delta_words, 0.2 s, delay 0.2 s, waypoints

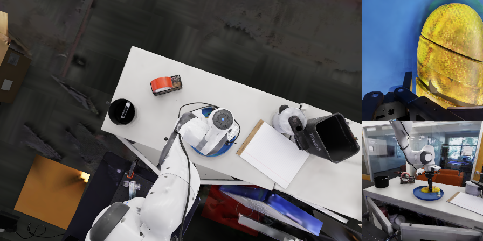R 167 984 28, 8 100 -1, -6 2 100, 87. Camera 1003, 0 100 4, 100 0 0

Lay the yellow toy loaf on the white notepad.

R right 1 up 1 away 2 tipaway 0 open 1
